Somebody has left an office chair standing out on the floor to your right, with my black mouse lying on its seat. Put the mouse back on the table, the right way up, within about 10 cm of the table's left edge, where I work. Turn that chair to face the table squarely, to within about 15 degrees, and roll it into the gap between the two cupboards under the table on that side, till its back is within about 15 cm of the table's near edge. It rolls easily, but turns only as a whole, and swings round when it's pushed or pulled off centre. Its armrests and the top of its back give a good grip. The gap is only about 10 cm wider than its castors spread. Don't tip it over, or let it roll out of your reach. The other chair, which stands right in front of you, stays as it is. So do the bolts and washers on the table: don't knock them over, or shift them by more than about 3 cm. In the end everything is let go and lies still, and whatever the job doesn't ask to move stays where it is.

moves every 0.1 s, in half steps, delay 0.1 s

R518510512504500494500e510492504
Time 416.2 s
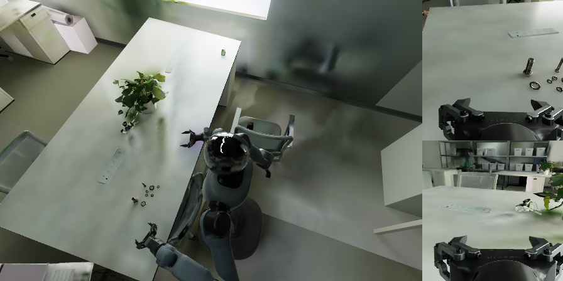C559 R438824445403524509508494599103e587802393 L397825294435559548557496582103e523776212

R564532545516500476500e535470516
R626552588533500454500e563442532
R676546621544498438500e581414544
R705524642549498430500e585392553
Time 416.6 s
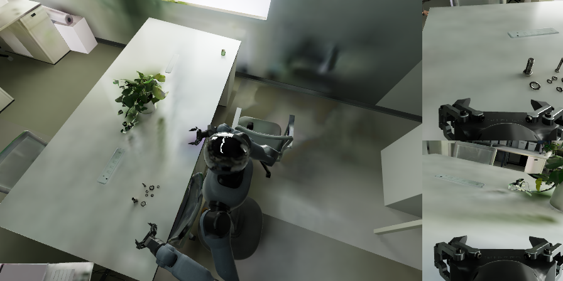C559 R456832457411544514504477597103e595794397 L397825294435559548557496582103e523776212

R706488650550498427500e577378561
R686454639548498428500e560378561
R647428618544498438500e542390558
R600426588533496456500e526410546
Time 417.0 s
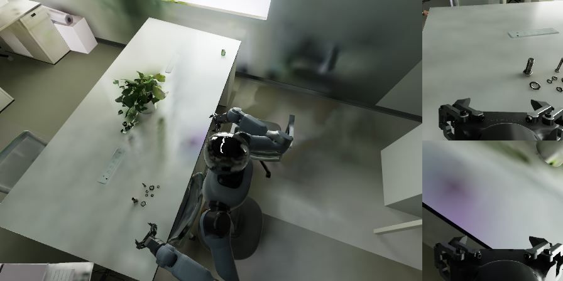C559 R498830487444575535482448584103e609772408 L397825294435559548557496582103e523776212

R554448551520498474500e512444530
R518478518509500490500e504478514
R501494502
hold
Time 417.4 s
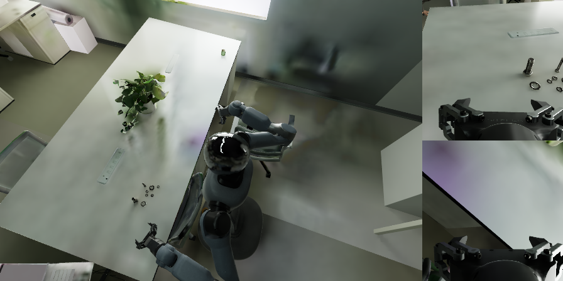C559 R508822497456578544473442577103e612761414 L397825294435559548557496582103e523776212

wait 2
R503508507500498496500e498494510
R514530529504492488500e496484528
R533566558506486478500e490470548
R555596579508480468500e482458566
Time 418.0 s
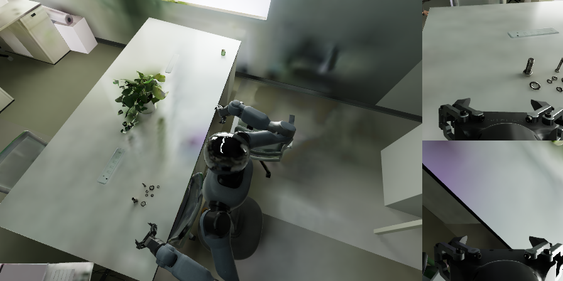C559 R509826501458580544465442573103e610758418 L397825294435559548557496582103e523776212

R577616591510474457500e473450581
R599628597510468450500e462446590
R616628597507462445500e452444592
R636618593506462441500e442448589
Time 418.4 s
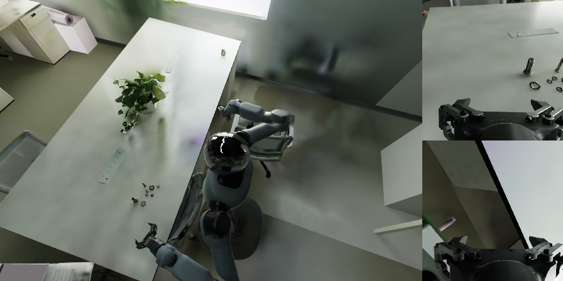C559 R524849520474587543433452556103e604749434 L397825294435559548557496582103e523776212

R642594586504460442500e437452583
R641568578499462446500e438460569
R626544569498470453500e441470557
R601522555500478463500e452478542
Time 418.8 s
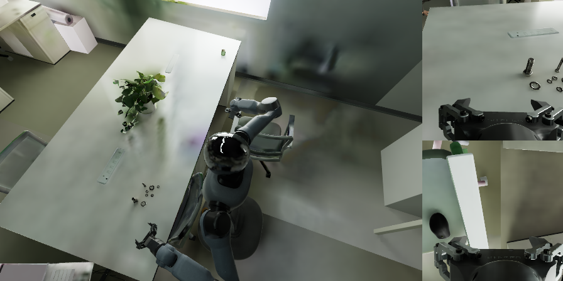C559 R550866536496592539406483530103e592740450 L397825294435559548557496582103e523776212

R564508534499486477500e471488525
R530502515500496489500e489496509
R509500505
hold
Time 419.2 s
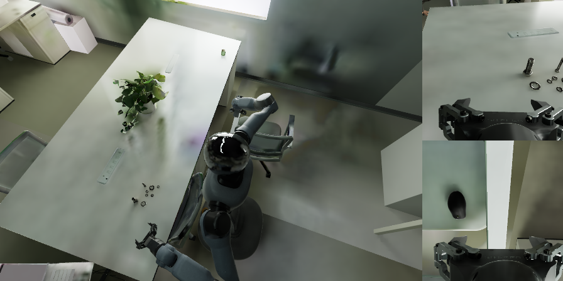C559 R561868542506592539403497522103e587737455 L397825294435559548557496582103e523776212

hold
hold
R501514502
R501528502
R502540504
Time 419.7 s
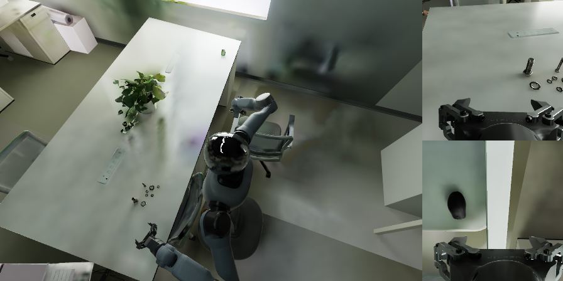C559 R561870542506592539403497522103e585738456 L397825294435559548557496582103e523776212

R502550506
R506554508500500500493
R506550510500500500493
R507534512501500497495
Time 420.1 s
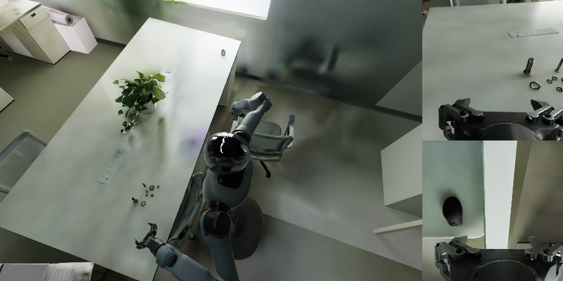C559 R561882542505592539403496522098e577741461 L397825294435559548557496582103e523776212

R503528512502500499489
R500526511501500502490
R506528504498502501493
R504522505
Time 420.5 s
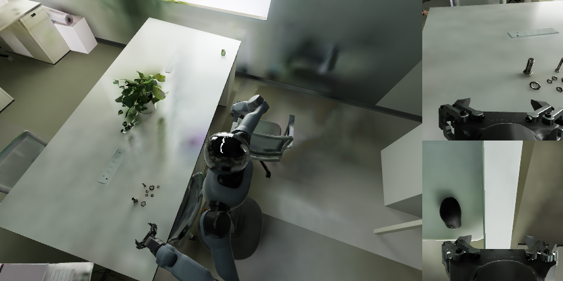C559 R561887544506592539402497521089e576747461 L397825294435559548557496582103e523776212

R502514504
R503512501
R505514502
R505516502
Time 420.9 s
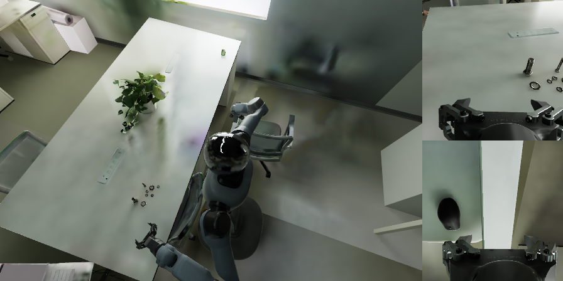C559 R561889545506592539402497522088e576752460 L397825294435559548557496582103e523776212

R505516502
R504514500
R504508498500502500460
R504504498500502500460
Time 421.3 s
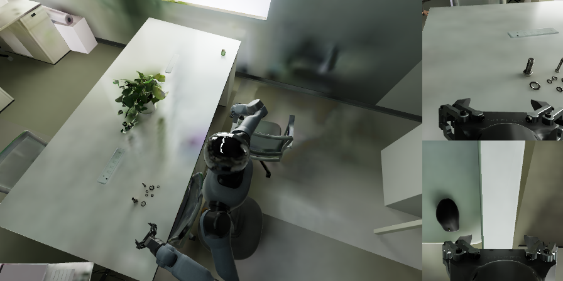C559 R561892545506592539402497522083e575755460 L397825294435559548557496582103e523776212

R502502499500500500460
R504502498500500500460
R501502497500500500460
R501502497500500500460
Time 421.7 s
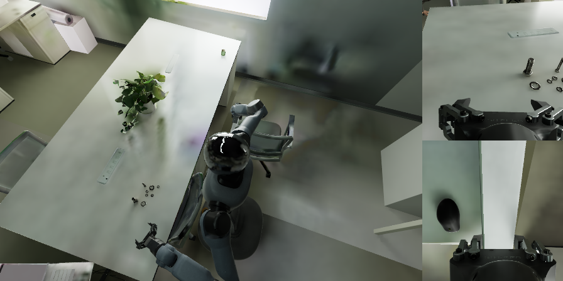C559 R561892545506592539402497522050e575755459 L397825294435559548557496582103e523776212

R501502497500500500460
hold
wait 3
R500502496500500500505
R500502494
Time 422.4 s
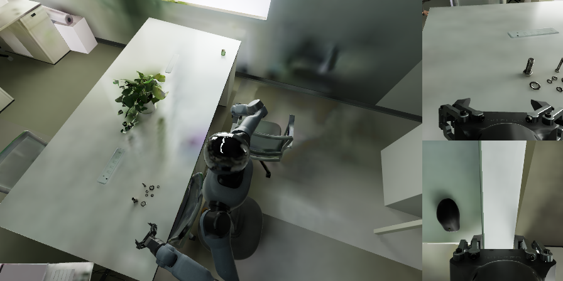C559 R561892545506592539402497522050e576755459 L397825294435559548557496582103e523776212

R498502486498498501500
R496502480498496501500
R493502473498494501500
R491502467500492500500
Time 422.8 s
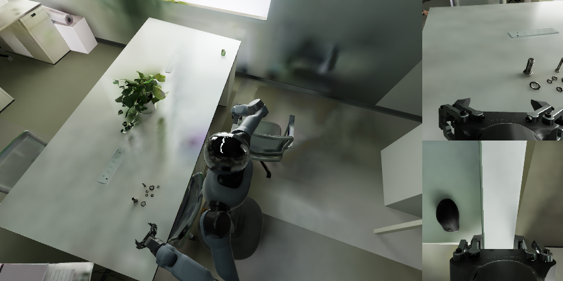C559 R561892543505592540402496520050e576753459 L397825294435559548557496582103e523776212

R487500458499488498500
R483500453497486499500
R481502445498486501500
R480502441498486501500
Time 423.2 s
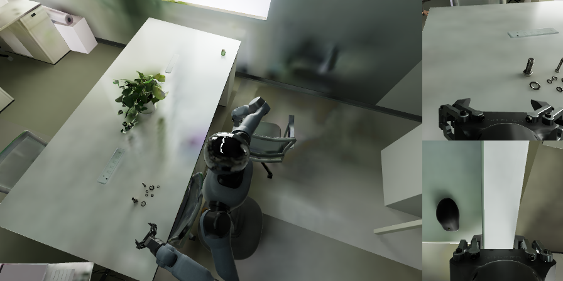C559 R560892536503591540401497513050e578748460 L397825294435559548557496582103e523776212

R482502436496486502500
R484500435498486501500
R488500436498486501500
R493502436497486499500
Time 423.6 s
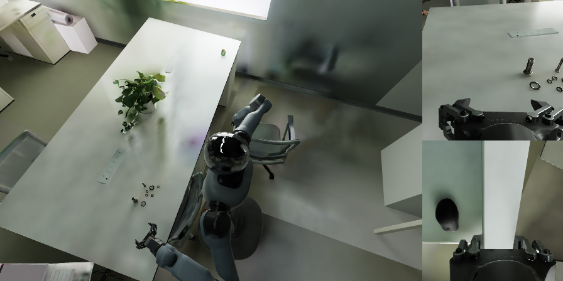C559 R559892524499591540400496505051e579742460 L397825294435559548557496582103e523776212

R498500438497488499500
R499502435498488501500
R504502438498488501500
R508502436498488501500
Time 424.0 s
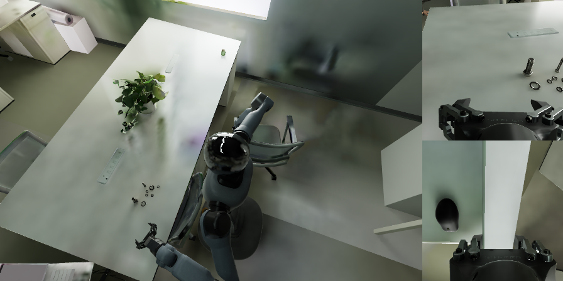C559 R559892513495592540400497496051e581738460 L397825294435559548557496582103e523776212

R514502436497488499500
R519502436497490499500
R525502440499490498500
R527502439499490498500
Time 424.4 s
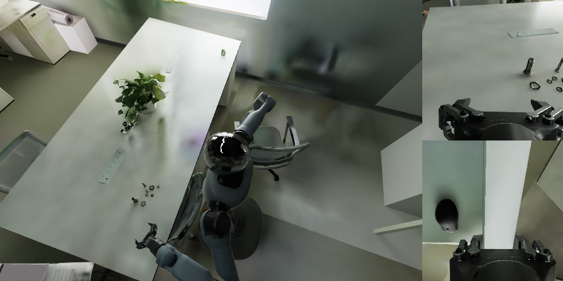C559 R561892501492592539401496488051e583735458 L397825294435559548557496582103e523776212

R532502441497490499500
R531502446497492499500
R526502463
R522502469499496498500
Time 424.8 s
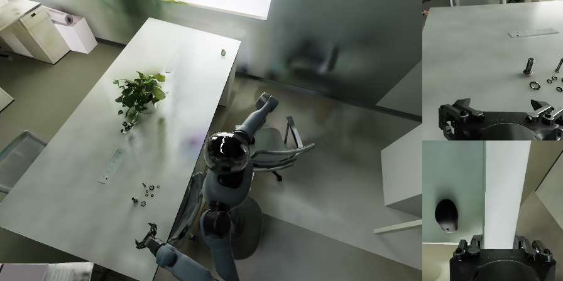C559 R565892491489592538402496481051e586734456 L397825294435559548557496582103e523776212

R519502473
R519502473
R516502476e519500483
R515502479e521502483
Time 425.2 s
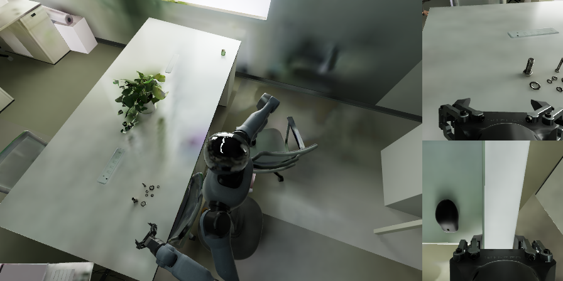C559 R568892487488591539402496479051e588734455 L397825294435559548557496582103e523776212

R512502486
R507502495
R501502502
R499502507
